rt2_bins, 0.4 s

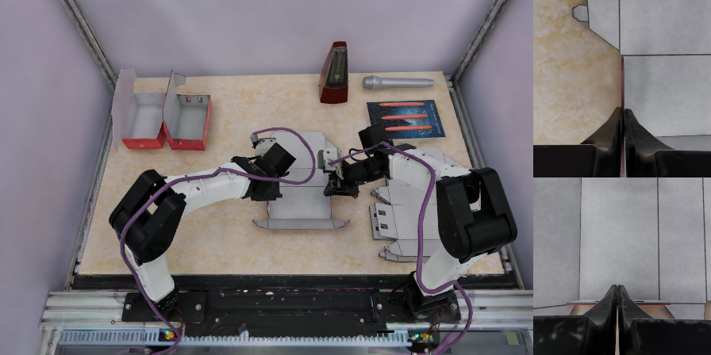R 288 -110 73, 0 80 -60, 100 0 0, 0. L 295 51 54, 50 -5 -86, -1 -100 6, 2. Camera -165 19 969, 49 3 -87, 0 -100 -4

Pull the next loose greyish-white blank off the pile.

0 128 128 128 128 128 128 255 128 128 128 128 128 128 255
